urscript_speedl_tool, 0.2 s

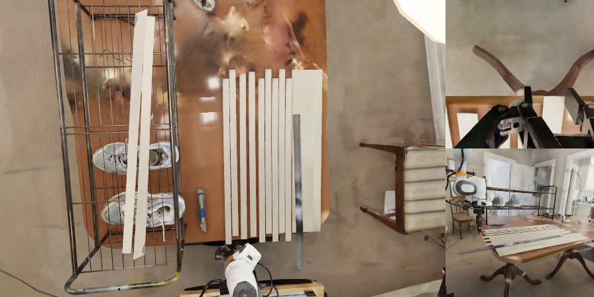R 137 1108 -488, 1 100 -2, -100 1 -1, 42. Camera 1122, 9 99 -9, 100 -9 0

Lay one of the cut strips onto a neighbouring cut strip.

speedl(in_tool([-0.002, 0.001, -0.001, 0.00, 0.00, 0.00]), a=5)
rq_move(132)
